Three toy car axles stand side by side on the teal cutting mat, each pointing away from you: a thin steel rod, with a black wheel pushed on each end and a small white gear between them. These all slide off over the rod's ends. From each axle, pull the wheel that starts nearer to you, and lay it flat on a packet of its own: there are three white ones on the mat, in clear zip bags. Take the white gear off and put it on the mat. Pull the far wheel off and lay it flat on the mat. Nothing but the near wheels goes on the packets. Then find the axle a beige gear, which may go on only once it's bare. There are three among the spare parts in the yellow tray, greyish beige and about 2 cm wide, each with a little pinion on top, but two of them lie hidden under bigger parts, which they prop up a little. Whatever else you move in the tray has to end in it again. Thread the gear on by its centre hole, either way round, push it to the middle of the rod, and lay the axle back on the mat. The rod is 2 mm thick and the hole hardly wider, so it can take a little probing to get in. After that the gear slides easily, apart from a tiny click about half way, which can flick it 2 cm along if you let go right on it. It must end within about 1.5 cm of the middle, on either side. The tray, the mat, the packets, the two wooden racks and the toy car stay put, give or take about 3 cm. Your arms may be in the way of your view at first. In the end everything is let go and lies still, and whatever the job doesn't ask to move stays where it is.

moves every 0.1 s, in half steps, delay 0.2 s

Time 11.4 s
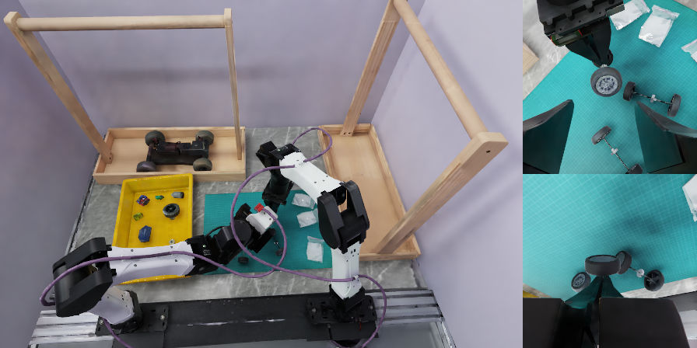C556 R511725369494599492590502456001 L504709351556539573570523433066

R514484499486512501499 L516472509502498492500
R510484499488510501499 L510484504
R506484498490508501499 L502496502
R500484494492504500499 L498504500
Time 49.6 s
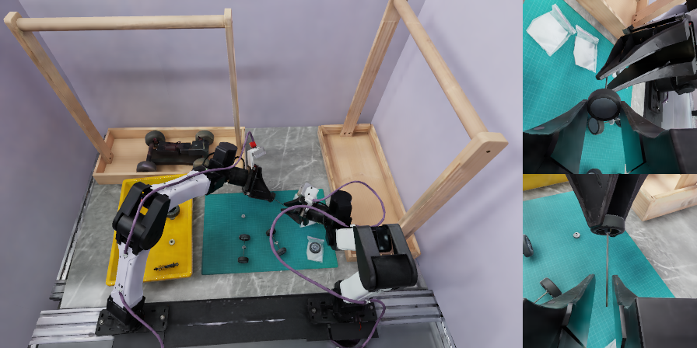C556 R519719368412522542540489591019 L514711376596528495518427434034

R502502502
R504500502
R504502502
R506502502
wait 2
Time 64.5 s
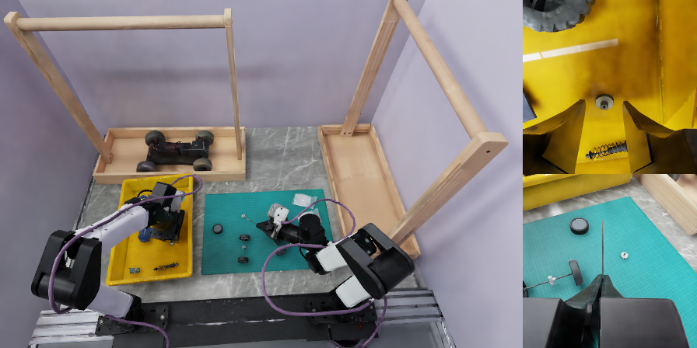C556 R498723353413524542541488591001 L429740349504597525599499488040

hold
hold
hold
hold
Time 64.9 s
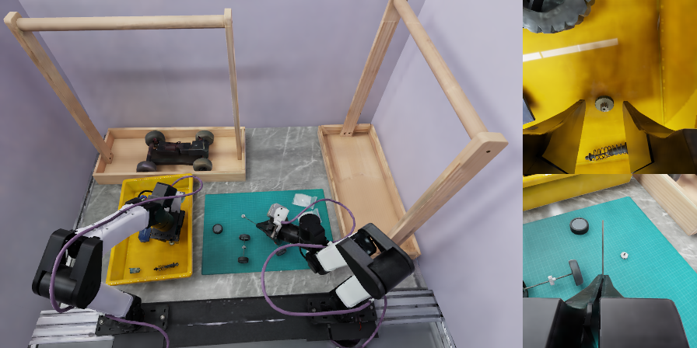C556 R498723353413524542541488591001 L429740349504597526599499488040

L500500498
L500502498
L500504496
L500508494
L498510492
L500510492
L500510492
L500510494
L500508494
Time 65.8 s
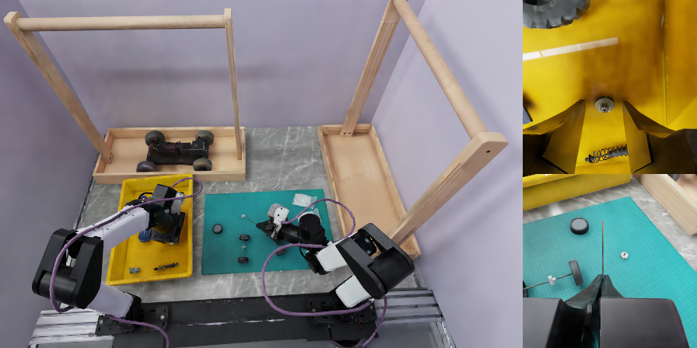C556 R498723353413524542541488591001 L429742348504597525599499488040

L500508494
L500508494
L500508494
L500508494
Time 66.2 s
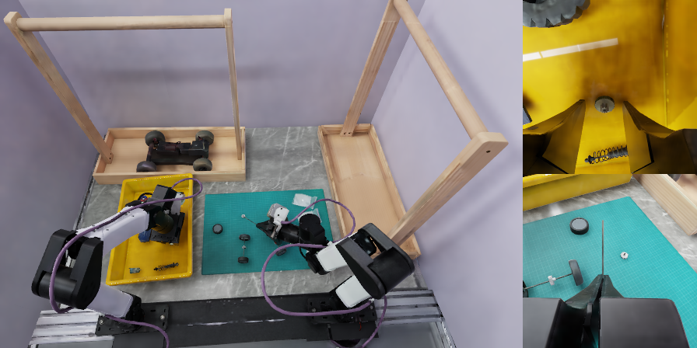C556 R498723353413524542541488591001 L429742348504597526599499488040

L500508494
L500508494
L500508494
L500508494500500500466
L500508494500500500466
L500508492498500500476
L498508492498500500488
L498508492498498502488
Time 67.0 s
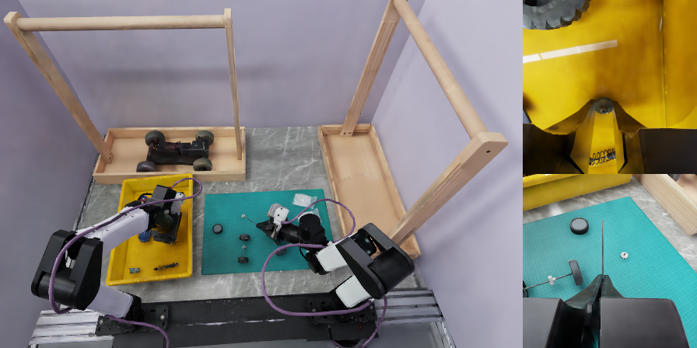C556 R498723353413524542541488591001 L429742349505596527599499487019

L498508492498500502488
L498508492
L498508492
L498508492
L498508492
L498508492
L498508492
L500508492
L500508492
L498494492
L498480492
L502450492498500498490
L506420494496502496490
L530398510501510482490
L551390525504518468490
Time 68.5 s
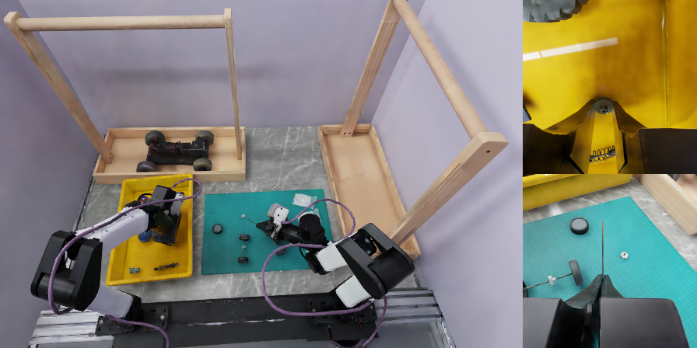C556 R498723353413524542541488591001 L428740347504597524599499487019

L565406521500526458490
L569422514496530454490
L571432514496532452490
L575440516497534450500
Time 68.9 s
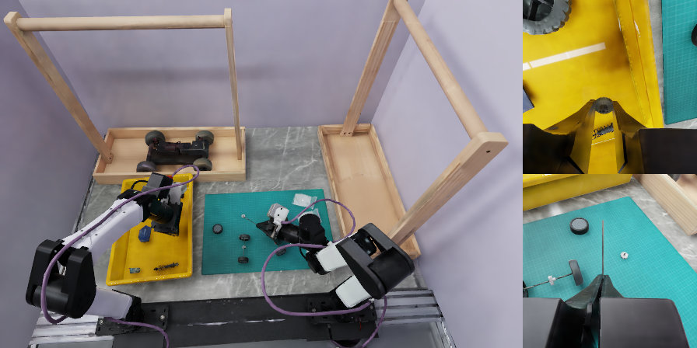C556 R498723353413524542541488591001 L436727352521594526597484480008

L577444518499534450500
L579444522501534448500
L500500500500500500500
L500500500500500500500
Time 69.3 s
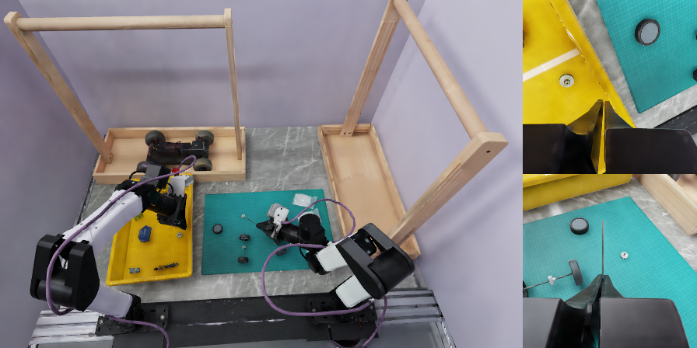C556 R498723353413524542541488591001 L445722354541589521589466469002

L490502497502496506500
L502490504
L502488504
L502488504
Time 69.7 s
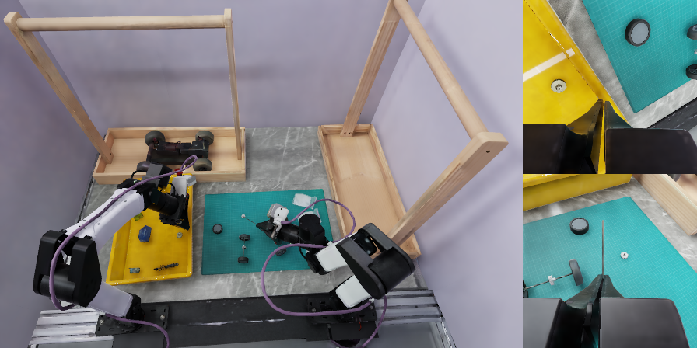C556 R498723353413524542541488591001 L446723354543588519588464468002

L496492506504494504537
L492496506504490508537
L482504507503480518527
L474510507503472524500
L468516504500468530500
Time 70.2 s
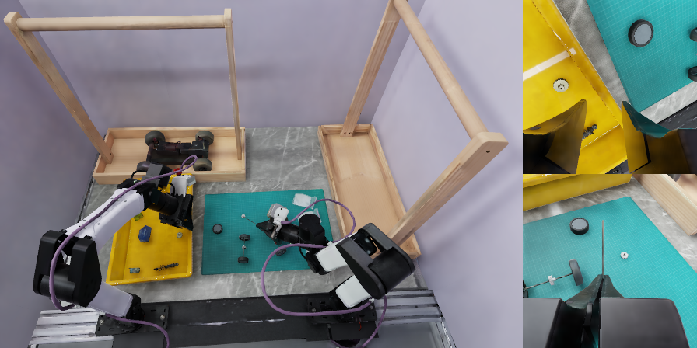C556 R498723353413524542541488591001 L444724354540590520590467471039

L466516504502464532500
L466514506502464532500
L466514506502466530500
L470512506503470526500
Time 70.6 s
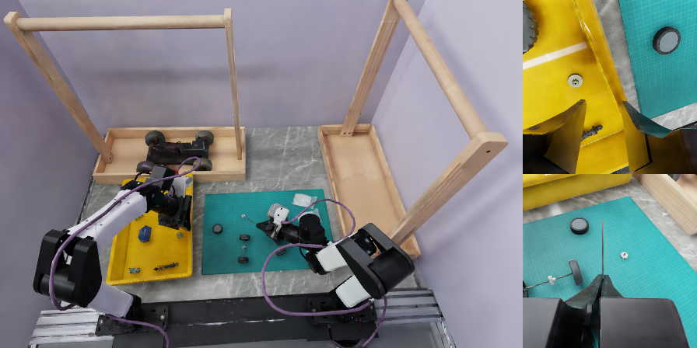C556 R498723353413524542541488591001 L440727355524594524597480484039

L476510505503478518500
L472514505503480522500
L472516505501480522500
L476516505501480522500
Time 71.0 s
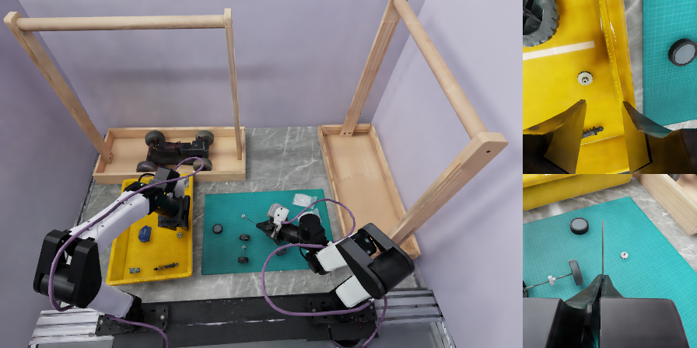C556 R498723353413524542541488591001 L438728355514596526599488494039

L476516503499478520500
L482510503501484516500
L486506501501488512500
L490502501500494508500
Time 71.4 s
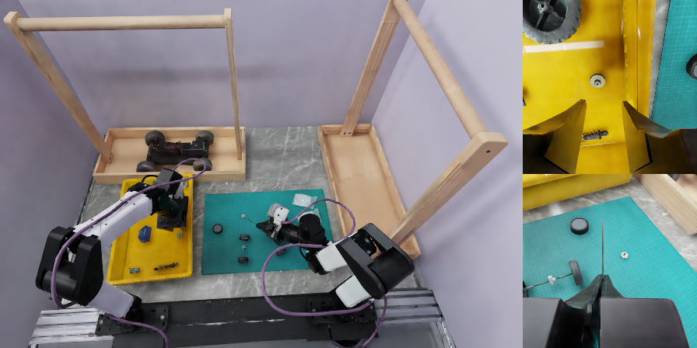C556 R498723353413524542541488591001 L436730355505596527600495501039

L492502500500496506500
L494502500500496506500
L494502500500496506500
L494502500
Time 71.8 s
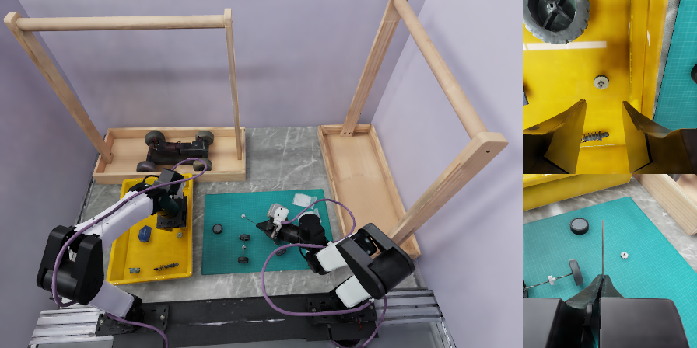C556 R498723353413524542541488591001 L435730356502596527600497504039

hold
hold
hold
hold
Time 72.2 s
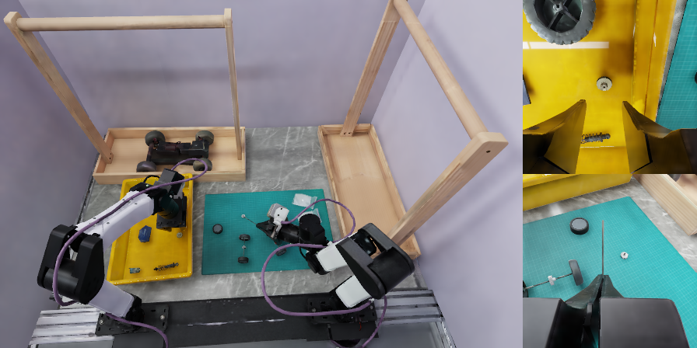C556 R498723353413524542541488591001 L434731356499596527600499505039

hold
L500508496498500500490
L500518496498500498490
L500530494496500498492
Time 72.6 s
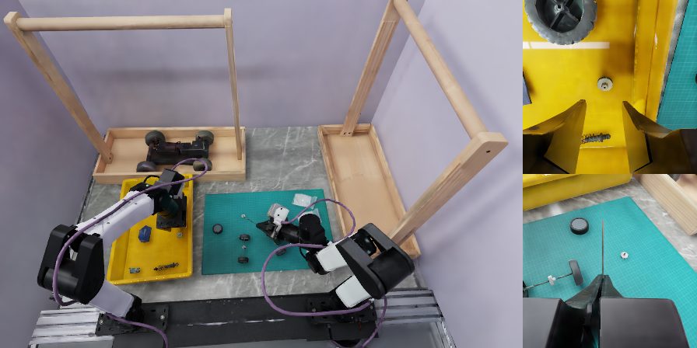C556 R498723353413524542541488591001 L434731356499596527600500505037

L500536494
L502534498
L504528504
L506522508
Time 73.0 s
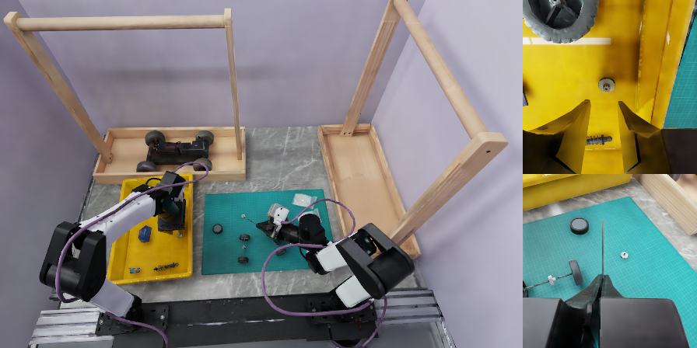C556 R498723353413524542541488591001 L433735354498597524600501505030

L506522508
L504522506
L504524504
L504518504
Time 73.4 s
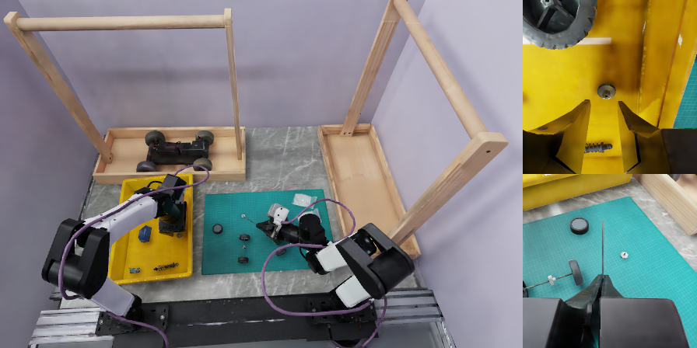C556 R498723353413524542541488591001 L433738354498597524600501505030

L506512506
L506506506
L504504506
L504504504
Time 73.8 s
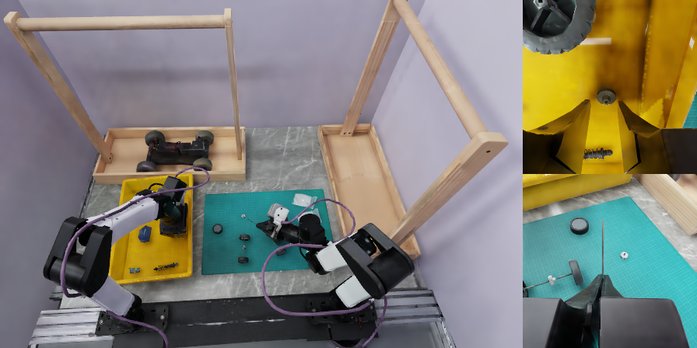C556 R498723353413524542541488591001 L433740354498597525600500505030

L504504502
L504504502
L504502500
hold
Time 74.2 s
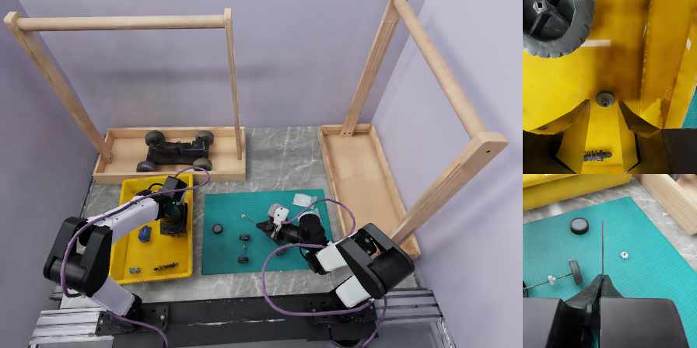C556 R498723353413524542541488591001 L434740355499597526600500505030

hold
hold
hold
hold
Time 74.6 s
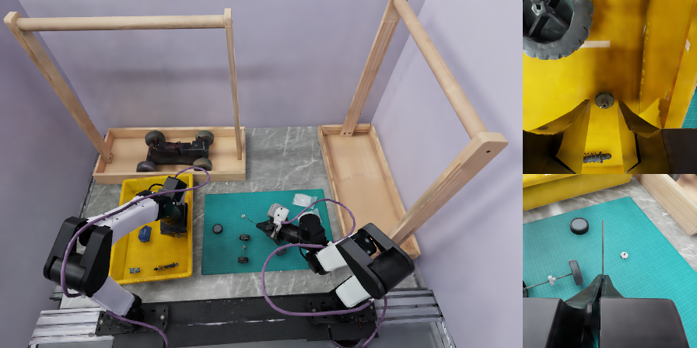C556 R498723353413524542541488591001 L434740355499597526600499505030

hold
L500502500
hold
L500506500
L500508500
L500510500
L500510502
L500506504
